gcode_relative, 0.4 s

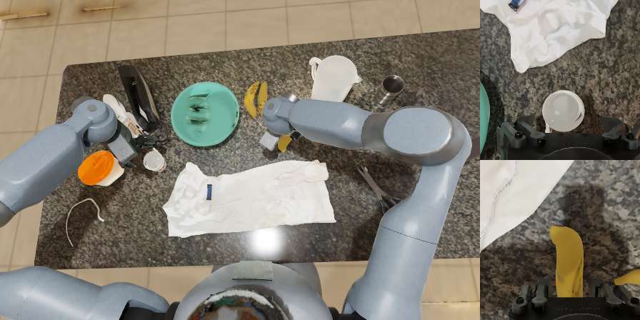R 536 -116 25, 20 -16 -97, 62 79 0, 47. L 426 363 125, 0 0 -100, -64 77 0, 88. Camera 156 -35 1020, 27 9 -96, 1 -100 -10

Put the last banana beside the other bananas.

T1 G91 G1 X1.1 Y-1.5 Z-0.6 A0.0 B-0.1 C0.0 S38.0
T2 G91 G1 X0.0 Y0.0 Z0.0 A0.0 B0.0 C0.0 S88.6
